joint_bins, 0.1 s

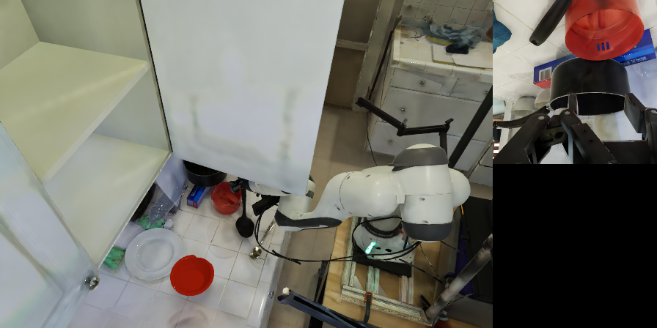R joints -69 -43 92 -156 23 181 48, 521 30 194, 60 -42 -68, 58 82 0, 47. Camera 229 827 1214, 21 -64 -74, -95 -31 0

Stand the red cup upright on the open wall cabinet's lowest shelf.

122 117 136 138 131 122 138 143
